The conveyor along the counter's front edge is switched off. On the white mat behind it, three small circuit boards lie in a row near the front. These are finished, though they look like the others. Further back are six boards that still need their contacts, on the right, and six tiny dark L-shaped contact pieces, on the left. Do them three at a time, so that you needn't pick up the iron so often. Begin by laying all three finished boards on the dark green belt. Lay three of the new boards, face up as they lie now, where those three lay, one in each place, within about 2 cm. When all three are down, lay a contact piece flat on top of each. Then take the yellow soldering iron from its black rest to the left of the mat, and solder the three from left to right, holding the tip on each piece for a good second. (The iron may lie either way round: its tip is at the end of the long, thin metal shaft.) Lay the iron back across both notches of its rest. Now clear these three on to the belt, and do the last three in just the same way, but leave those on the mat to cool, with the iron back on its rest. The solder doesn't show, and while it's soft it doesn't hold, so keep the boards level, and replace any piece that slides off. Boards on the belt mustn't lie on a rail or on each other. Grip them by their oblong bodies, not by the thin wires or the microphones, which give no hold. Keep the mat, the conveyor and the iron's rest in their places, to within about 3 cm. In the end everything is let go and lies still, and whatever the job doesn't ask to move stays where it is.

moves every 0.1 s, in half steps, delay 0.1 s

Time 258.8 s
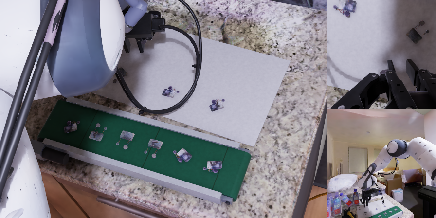C557 R455705422499600501401499510025e456573322

R462508555496476499500
R469512548496480499500
R477516540496482499500
R481516535496482499500
R491514525494486500500
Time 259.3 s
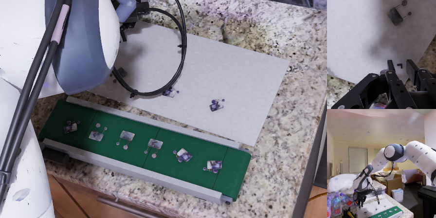C557 R448706429500600501400500501025e453579326

R497516520494488500500
R503518514496490499500
R504516510496490499500
R504516507496492499500
R504512507496494499500
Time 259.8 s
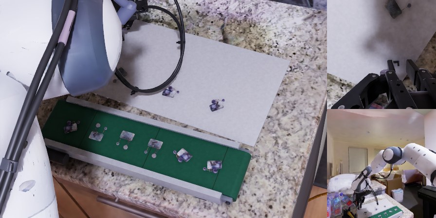C557 R446709431500600501400500497025e453583328

R504510507496494499500
R506510506496494499500
R506510506496494499500
R507510504496494499500
R507508504496494499500
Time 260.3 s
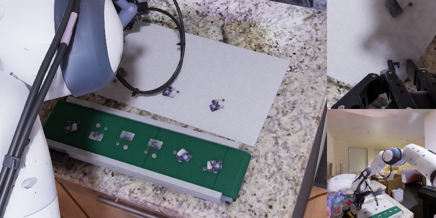C557 R446711432500600501400500496025e453584329

R506508506496494499500
R506506506497494500500
R506504506497494500500
R507504504497494500500
R507504504
R507504504
R507504504
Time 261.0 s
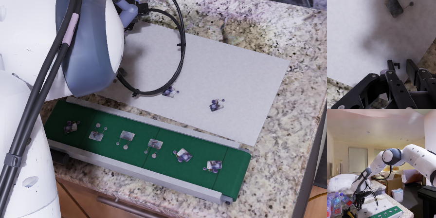C557 R446712432500600500400500495025e453585329

R506504503
R506504503
R504504501
R503504500
R501504499
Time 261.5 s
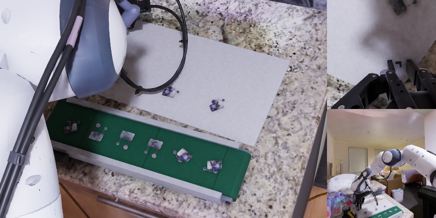C557 R446712433500600499400500493025e453586329

R500504497
R500504497
R500504497
R500504497
R500504497
R500504497
R500504497
R500504497499502499475
R500504497499502499475
R497504497500502500479
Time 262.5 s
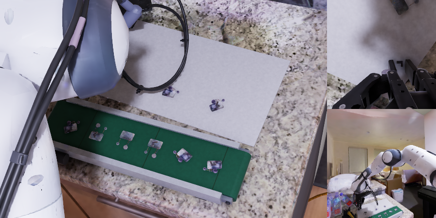C557 R447712433500600499400500493012e454586329

R493504496500502500488
R490504496500502500493
R490504496500502500493
R490504496500502500493
R490504496
R490504496
R490504496
R490504496
R490504496
R490502496
R490502496
R490502496
R493484493
R496468490500504500493
R514462469500510500493
R534456446500514500493
R544454437500516500493
